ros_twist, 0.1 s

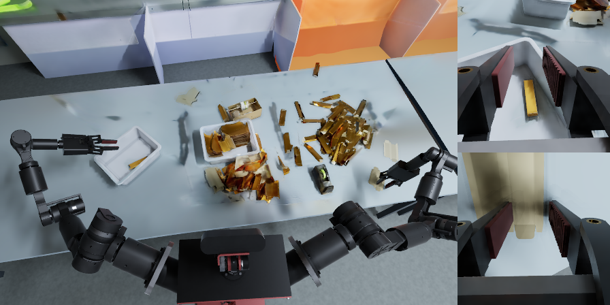R 343 -860 24, 1 3 -100, -51 -86 -3, 40. L 534 553 239, 28 -78 -56, -94 -34 0, 30. Camera -120 15 1313, 48 -2 -88, -5 -100 0

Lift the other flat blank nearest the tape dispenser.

right_twist: {linear: {x: 0.000, y: 0.000, z: 0.000}, angular: {x: 0.00, y: 0.00, z: 0.00}}
right_gripper: {position: 0.041}
left_twist: {linear: {x: 0.000, y: 0.000, z: 0.000}, angular: {x: 0.00, y: 0.00, z: 0.00}}
left_gripper: {position: 0.029}
